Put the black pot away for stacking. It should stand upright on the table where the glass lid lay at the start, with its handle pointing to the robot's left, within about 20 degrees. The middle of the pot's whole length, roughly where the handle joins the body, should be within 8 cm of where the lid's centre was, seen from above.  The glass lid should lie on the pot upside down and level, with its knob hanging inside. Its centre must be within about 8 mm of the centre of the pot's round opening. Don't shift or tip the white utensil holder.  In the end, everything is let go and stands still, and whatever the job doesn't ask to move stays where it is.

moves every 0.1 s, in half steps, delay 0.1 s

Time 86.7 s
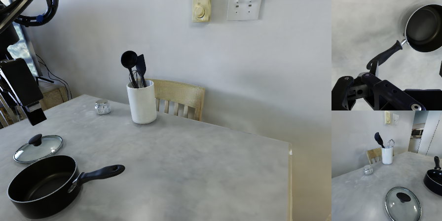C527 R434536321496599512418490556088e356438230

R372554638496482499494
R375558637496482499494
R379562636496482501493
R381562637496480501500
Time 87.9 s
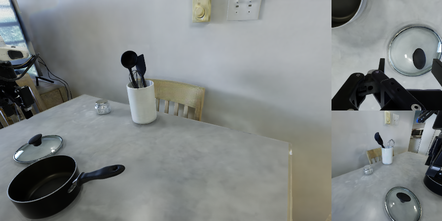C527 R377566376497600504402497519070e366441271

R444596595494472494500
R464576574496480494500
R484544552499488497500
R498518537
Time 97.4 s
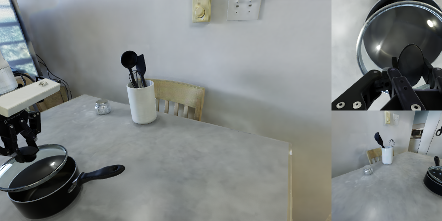C527 R405575339499600500478499402037e365437255

R501524504
R502524507
R502526507
R501520504
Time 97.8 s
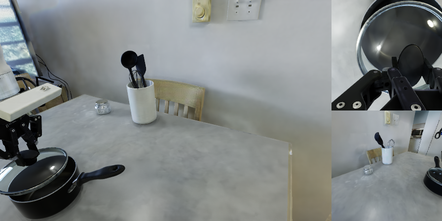C527 R405577339499600499478498402037e366437257

R501518504
R501516504
R501512504
R501510504
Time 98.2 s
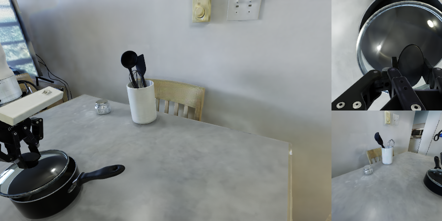C527 R405579339499600499478498402037e367438259

R501508504
R501506504
R501504504
R501504504
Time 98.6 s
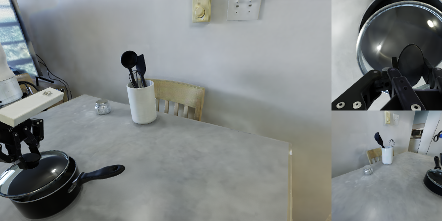C527 R405580339499600499478498402037e367438260

R499504502
R499504497
R499504496
R498502495
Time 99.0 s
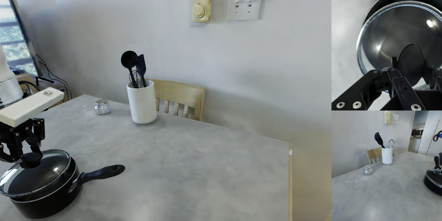C527 R405580340499600500477500403037e368438260

R498502495
R498502495
R498502495
R498502495
R499502496
R499502497
R499502497
R499502497498498499517
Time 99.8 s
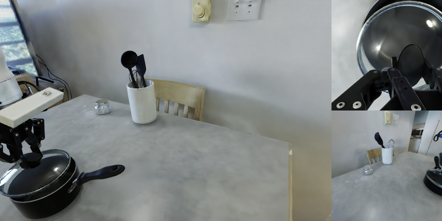C527 R405580340500600501477501403037e367438260

R499502497498498499517
R499502497498498499517
R501500498500498500511
R505496504
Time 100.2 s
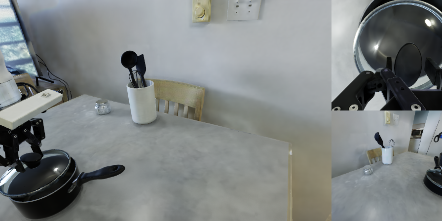C527 R404581339499600500478500403053e367438260

R507494504
R505496504
R505496504
R506496502
R506496502
R504496501
R504498501
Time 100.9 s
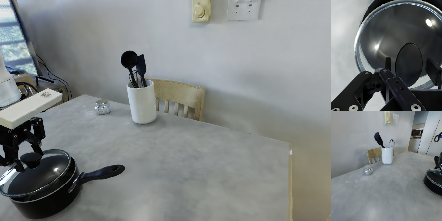C527 R404581339500600501478500403054e367438260

R504476501
R502454501
R532432494496498492500
R560418485494496485500
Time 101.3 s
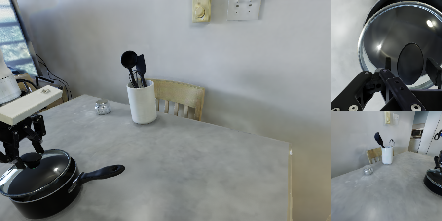C527 R405578340500600501478501402054e367437258

R584436478494496479500
R596460474493498477500
R596486472493500478500
R567500478493502485500
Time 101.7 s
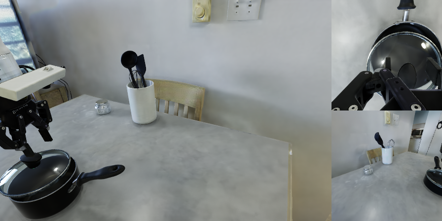C527 R418568338511599500483502401054e364437252

R568508485493502485500
R575512492494500481500
R580516494496500480500
R566518497497502484500
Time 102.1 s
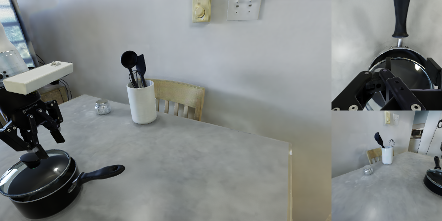C527 R429567334521598497485500401054e365437252

R558524499498502489500
R547526504499502491500
R545528505499502491500
R539528505499502491500
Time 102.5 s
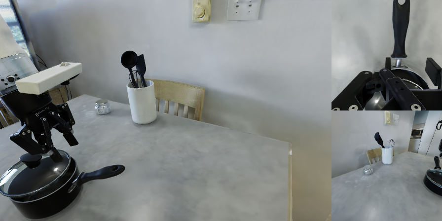C527 R438568332528596496487500401054e368437255

R532526507500502494500
R525524507
R518520508
R516520508501504498500
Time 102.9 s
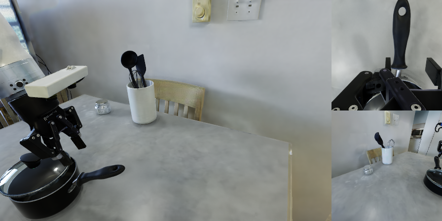C527 R442570332531595496488499401054e370438257

R516520508501504496500
R516524508
R514524507501504496500
R512522508
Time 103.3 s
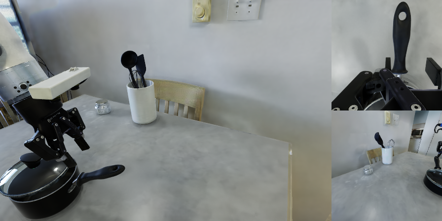C527 R444571332533594495488499401054e371438259

R508518509
R505514510
R503512510
R503512510
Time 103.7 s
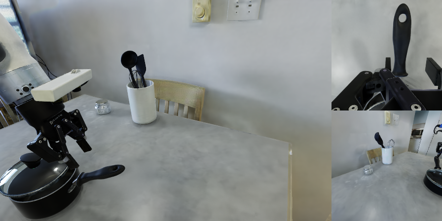C527 R445572332534594495488499401054e372438260

R502512507
R501510504
R501506504
hold
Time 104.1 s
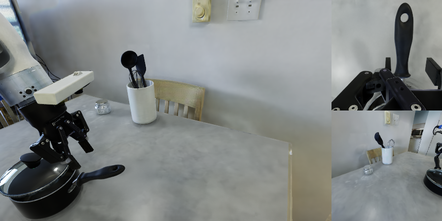C527 R445574332534594495486500401054e374438261

hold
hold
R498498499
R497498497
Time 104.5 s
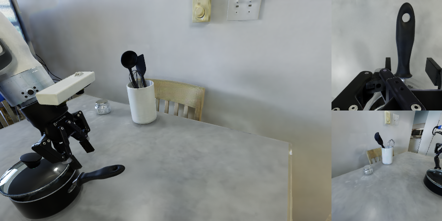C527 R445574333534594495486500401054e374439262

R499498497
R499498497
R499498497
R499498497
R499498497
R497510497
R497522497
R497550497
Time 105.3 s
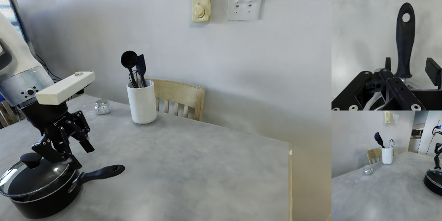C527 R445574333534594495486500401054e374439262

R494574498
R494586498
R494584498
R500566500
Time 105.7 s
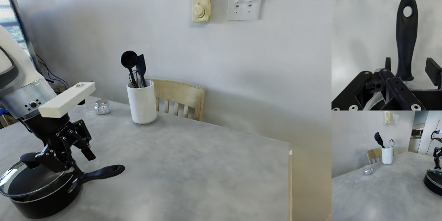C527 R444583332535594495486500401054e379441266

R505548504
R508526507501500503492
R510514508502500501492
R510508508502500501494
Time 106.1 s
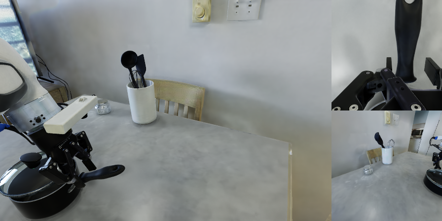C527 R444588332534594495486499401049e382442270

R509506505
R508506503
R508506503
R506506502
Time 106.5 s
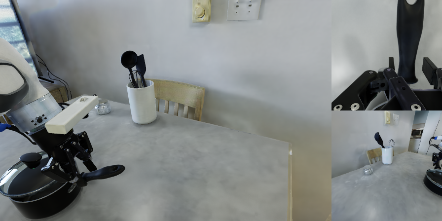C527 R444589332534594495486500401046e383443270

R503504503
R501504504
hold
R497500501498498499460
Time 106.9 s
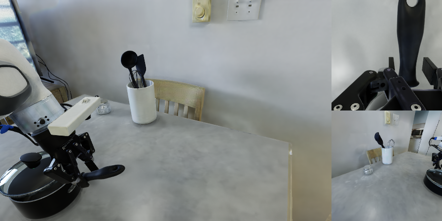C527 R445589332533594496486500401046e383443271

R497498501498498499460
R498498499498500499460
R501498498500500500467
R501498496500500500471
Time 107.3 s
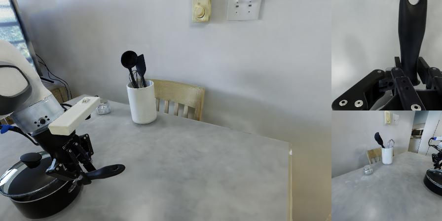C527 R445590333533594496487500401029e383443271

R501498496500500500471
R501498496500500500471
R501498496
R501498496
R501498496
R501498496
R498496493500506500490
R495496490500510500490
R488496481500524500490
R480494472500536500490
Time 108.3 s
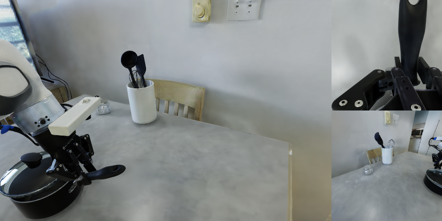C527 R445590332533594495485500401029e383443271

R462494462500552500490
R446492454500564500490
R426492449500576500490
R414492449499582502490
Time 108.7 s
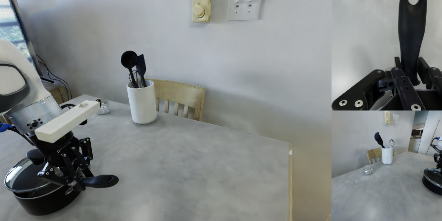C527 R443590327532594487462500407029e382442271

R400492453499584502490
R392492459502586501490
R383492464500586500490
R379492471500586500490
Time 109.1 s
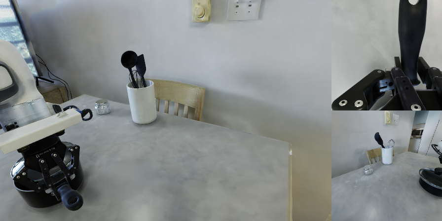C527 R432590321524594475428500431029e378441269

R373492482500586500490
R370492489500586500490
R367492499500586500490
R365492506500586500490
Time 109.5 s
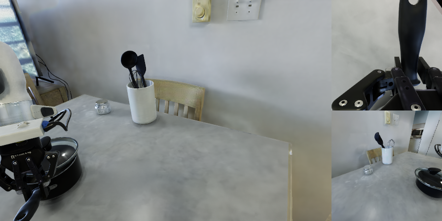C527 R416590319511594468406500467029e374440268

R364492519500586500490
R366492528498586499490
R366492539498586499490
R369494550498586499490
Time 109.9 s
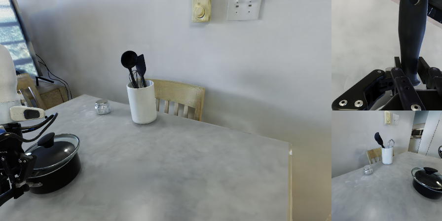C527 R399590322497594467400500509029e371440269

R372494564497586501490
R377494576497586501490
R385494589497586503490
R392496598497586503490
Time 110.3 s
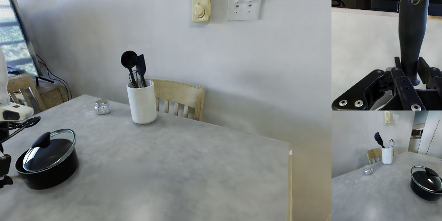C527 R381589330485595472413500549029e369440270

R401498610497588503490
R407500616497588503490
R415502625497588503490
R420504629497588503490
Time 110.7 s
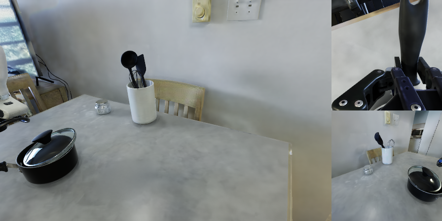C527 R368588345474595481440500580029e369442275

R429504634498588506490
R436504637498588506490
R444504637497586508490
R451504637497586508490
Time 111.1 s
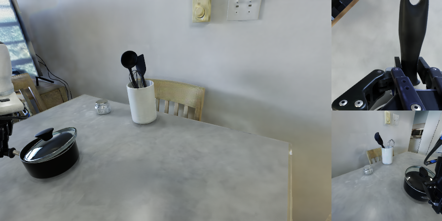C527 R361589364469595494479499598029e369445282

R460504630497580508490
R467506622497574508490
R473504603497564508490
R480504590498556506490
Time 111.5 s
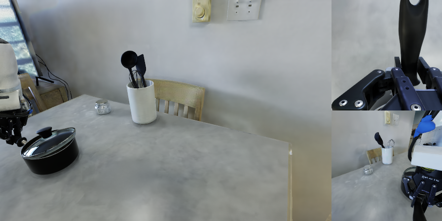C527 R358589381469595506517499599029e369449289

R482502570498542506490
R481500555498532506490
R481500538500522506490
R481500525500514506490
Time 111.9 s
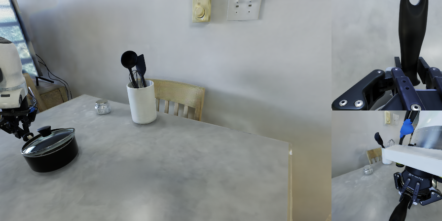C527 R358590389471595512535499594029e369451294

R480500516500510506490
R479500512500508506490
R479500512500506506490
R479500512500506506490
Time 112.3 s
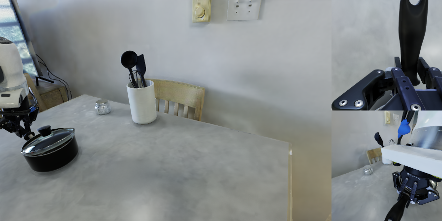C527 R358590391471595513538499592029e369452294

R480500508499504504490
R484500505
R489500502
R494500500
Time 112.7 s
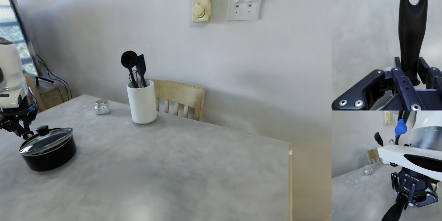C527 R356590392470594514540500592029e368452295

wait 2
R501500496
R501500496
R501500496
R501500496
R501500496
R501500496
R501500496
R501500496499500502526
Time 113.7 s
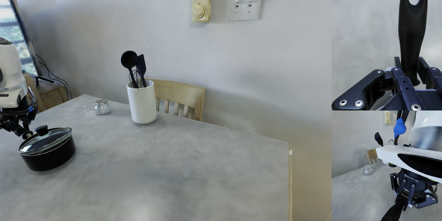C527 R355590392470594514540500591029e368453295

R501500496499500502526
R501500496499500502526
R502500501500500500519
R501498503503500499510
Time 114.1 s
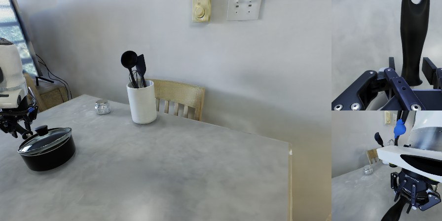C527 R355590392469594512541501591049e368453295

hold
hold
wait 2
R504498501
hold
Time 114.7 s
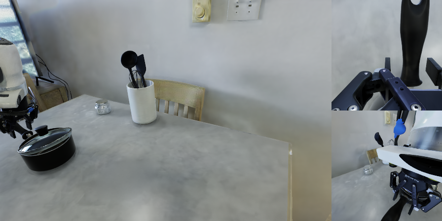C527 R355590392469594513540501591055e368453295

hold
hold
R504476495
R507452492
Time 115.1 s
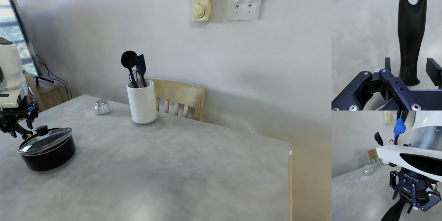C527 R356589392469594514541500591055e369452294

R527408477505490504500
R545372461509482505500
R580362434520470511500
R602366412528460516500
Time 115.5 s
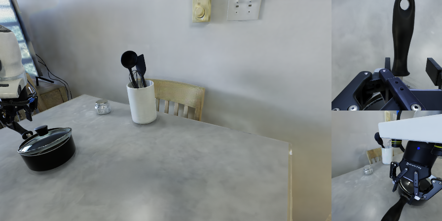C527 R359578393467593516536496593055e369448288

R621394394538454519495
R631422384543452521495
R633456383552452522495
R633478385559454525500
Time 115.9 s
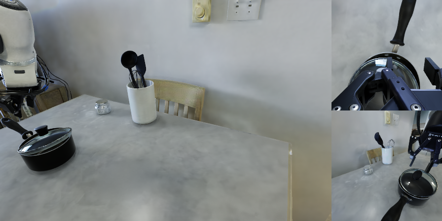C527 R379562381454585526517480596050e371441273

R627504394567456525500
R623524400576456526500
R610546419581460522500
R599564434586464521500
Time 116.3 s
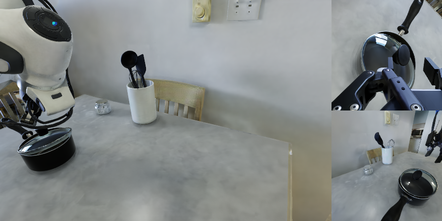C527 R399560365437566541501448585049e379442269

R581582456588470515494
R569592471590472514494
R553596487590478508494
R540598495592480504500
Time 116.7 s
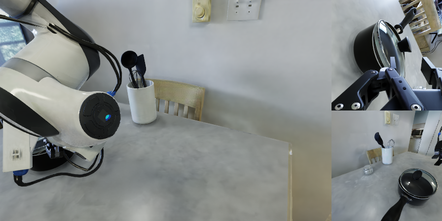C527 R411569356427539556495415552042e397450276

R524592504580486502500
R511584510570488499500
R500570517546492501500
R493556521527492503500
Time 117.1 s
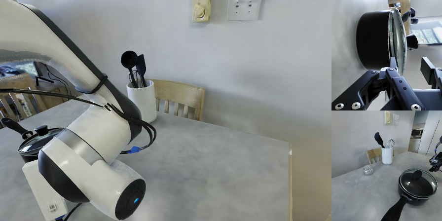C527 R415581355424515564493401514041e415466283

R492534516512494502500
R496514511504494501500
R499504504
hold
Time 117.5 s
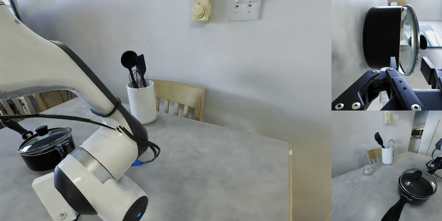C527 R414587357424510564492400506041e420474285

R499502496
R498502495499496504500
R498504495499496504500
R498504493
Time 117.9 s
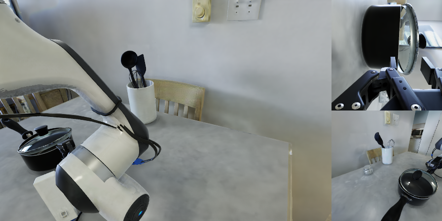C527 R414586358424509564492400505041e420474285

R498506493
R498506493
R500504494
R499502496
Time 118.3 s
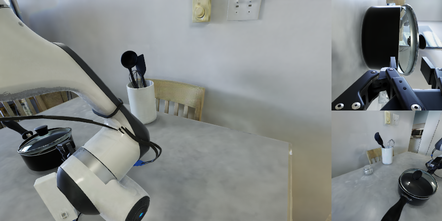C527 R414587357423508564493400505041e420475285

hold
hold
hold
hold
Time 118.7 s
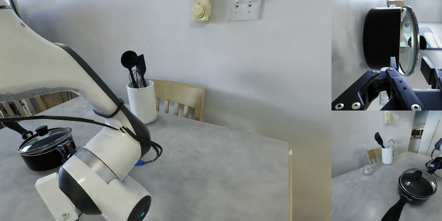C527 R414587357422509563493400506041e420475286

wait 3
R492494506494500494500
R483488513489500488500
R466480526484500480507
R449474538480500472507
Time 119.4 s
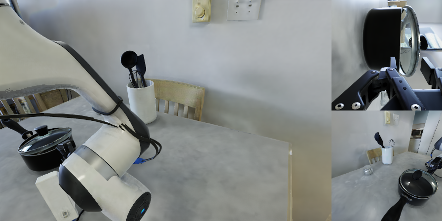C527 R413587358422511562492401507042e418474286

R442474539484502478505
R443476537489506483500
R455486527494508492500
R470496515496510494500
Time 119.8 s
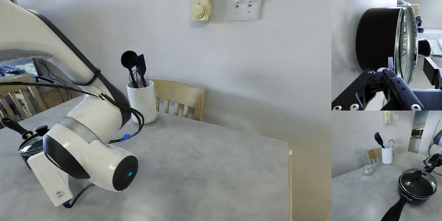C527 R406584364421522558482403513048e411467288

R485502506497510497492
R495502502499510497492
R497500501499510497495
R499498504499510497500
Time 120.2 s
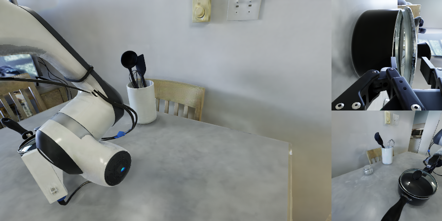C527 R403584365422523558482403514040e409465288

R499498504499510497500
R499498504499510497500
R497498501499508497500
R496496499
